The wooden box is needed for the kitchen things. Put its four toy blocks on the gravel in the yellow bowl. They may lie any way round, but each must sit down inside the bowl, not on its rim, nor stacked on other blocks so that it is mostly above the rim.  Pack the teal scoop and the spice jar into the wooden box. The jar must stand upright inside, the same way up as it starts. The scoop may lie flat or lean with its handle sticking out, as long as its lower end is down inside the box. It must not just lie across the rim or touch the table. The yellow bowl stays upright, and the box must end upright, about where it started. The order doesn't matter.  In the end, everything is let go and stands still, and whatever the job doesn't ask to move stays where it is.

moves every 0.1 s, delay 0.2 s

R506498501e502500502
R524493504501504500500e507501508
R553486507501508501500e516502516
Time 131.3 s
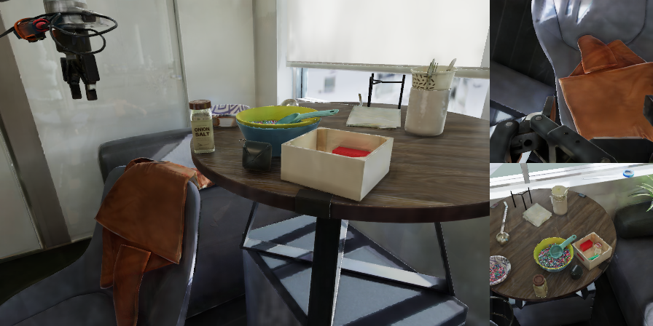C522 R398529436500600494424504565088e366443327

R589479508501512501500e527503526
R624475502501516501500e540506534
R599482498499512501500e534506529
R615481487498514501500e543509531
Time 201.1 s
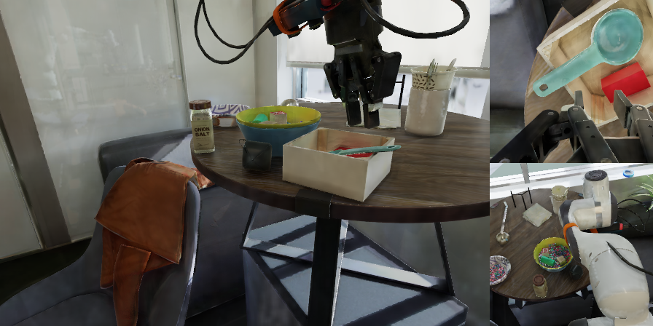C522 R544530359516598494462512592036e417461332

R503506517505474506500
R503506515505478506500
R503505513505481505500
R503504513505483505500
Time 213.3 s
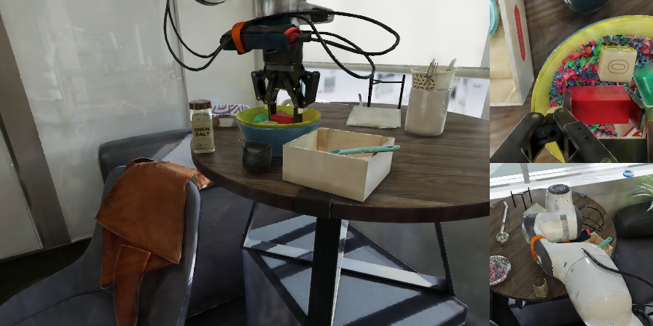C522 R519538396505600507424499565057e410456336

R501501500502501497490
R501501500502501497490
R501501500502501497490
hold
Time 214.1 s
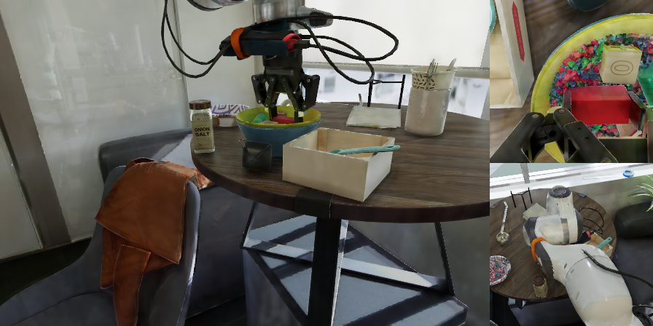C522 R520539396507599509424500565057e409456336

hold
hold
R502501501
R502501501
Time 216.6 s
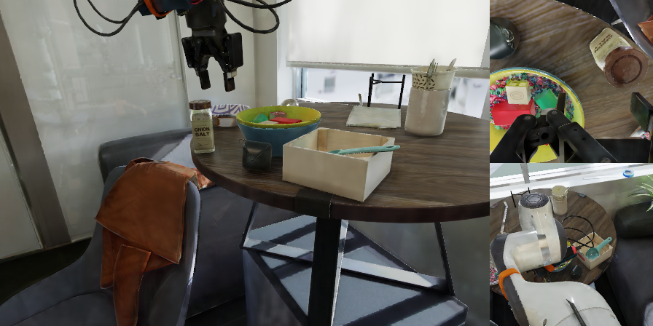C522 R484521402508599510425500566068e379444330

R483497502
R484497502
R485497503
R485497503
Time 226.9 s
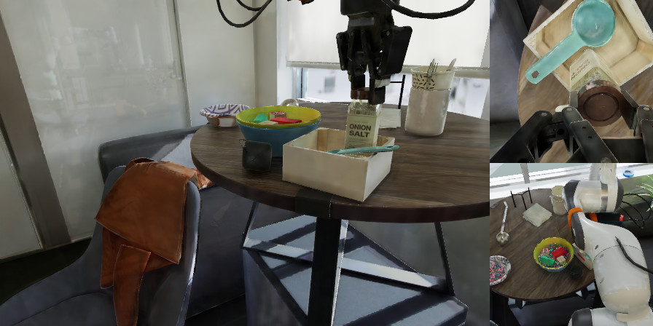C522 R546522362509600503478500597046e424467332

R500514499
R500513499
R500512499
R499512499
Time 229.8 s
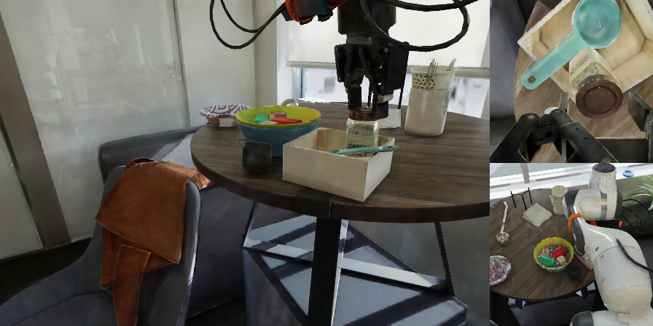C522 R547526362513599503478499597063e422464331

R481464496
R485477497
R489489498
R493497499
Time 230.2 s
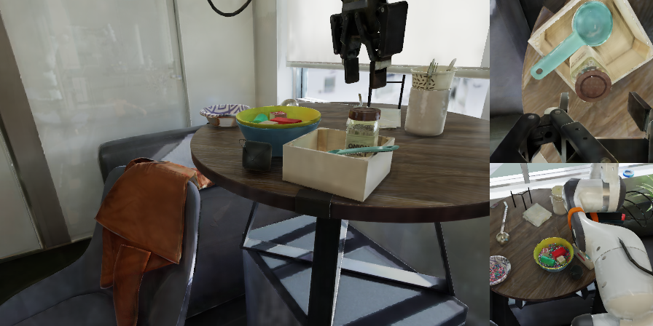C522 R544514361514599503478500597063e419462331

R495502499500500503500
R495502499500500503500
R495502499500500503500
R496502500
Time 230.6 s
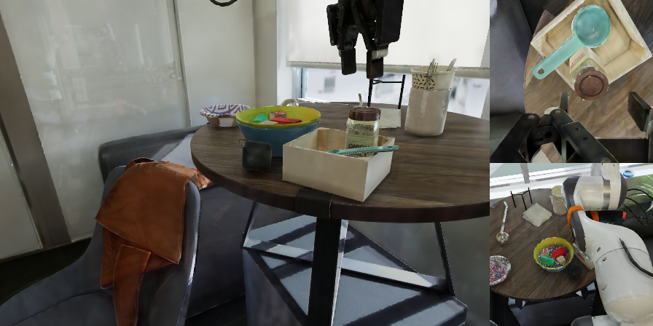C522 R543513360513599503478500597063e418461331

hold
hold
hold
R502499500
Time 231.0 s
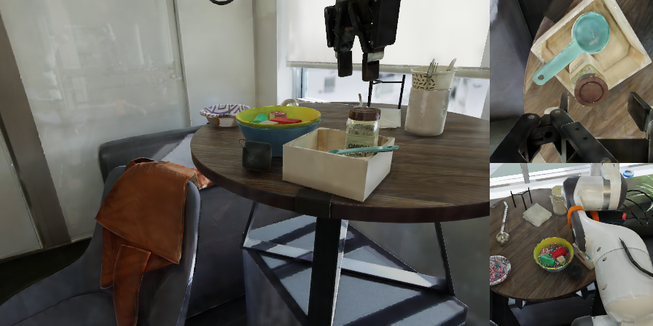C522 R541513360511599503478499597063e418461331

R503499500
R503500500
R503501500
R502501500
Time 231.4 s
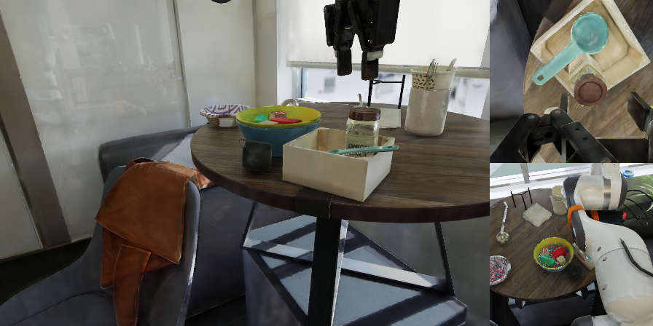C522 R541513360511599503478499598063e419461331

hold
hold
hold
hold
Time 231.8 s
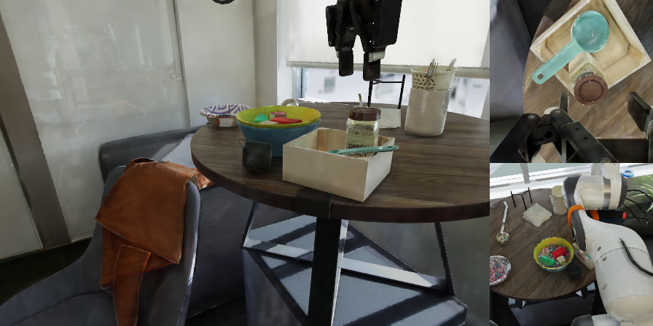C522 R542513360511599503478499598063e419462331

hold
hold
hold
hold
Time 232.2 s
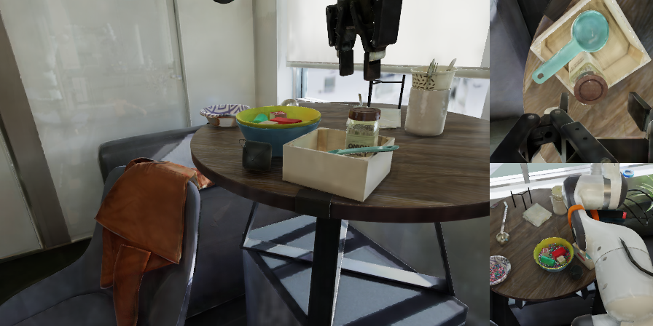C522 R542513360511599503478499598063e419462331

hold
hold
hold
hold
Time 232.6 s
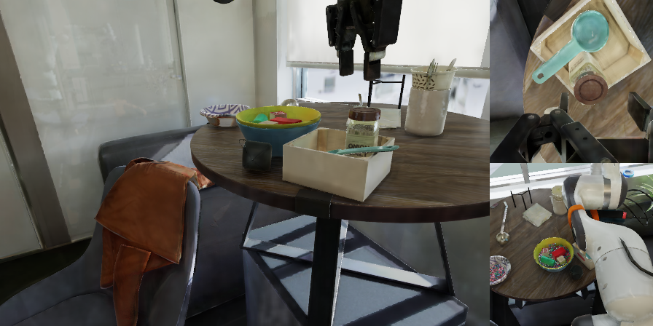C522 R542513360511599503478499598063e419462331

hold
hold
hold
hold
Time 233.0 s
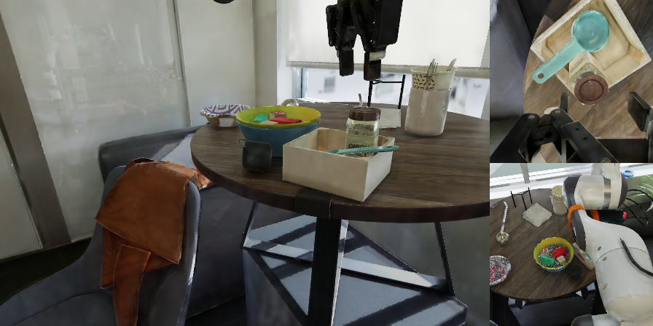C522 R542513360511599503478499597063e419462331

done
